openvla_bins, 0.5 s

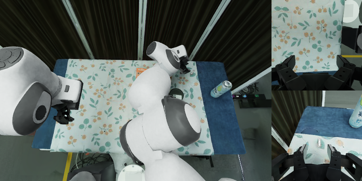R 316 -146 895, 75 16 65, 12 92 -37, 44. L -248 69 578, 2 41 91, -3 91 -41, 85. Camera 866, 0 -38 -92

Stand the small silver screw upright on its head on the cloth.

129 128 128 128 127 129 133 128 128 128 128 128 128 255
